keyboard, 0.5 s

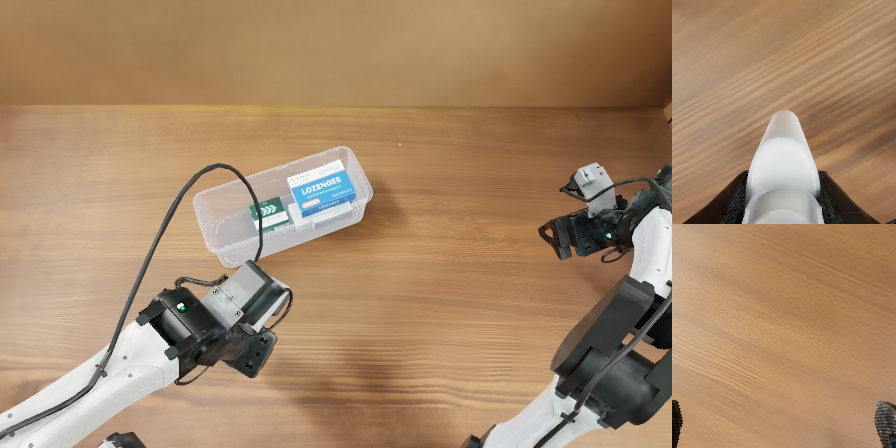R 408 777 410, -23 83 50, 93 2 38, 91. L -121 778 204, 12 97 21, 86 1 -51, 31. Camera 903, 1 88 47, 100 -1 0

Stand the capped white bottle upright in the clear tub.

L> a19 r67 w78 k1 q19 j1 x5
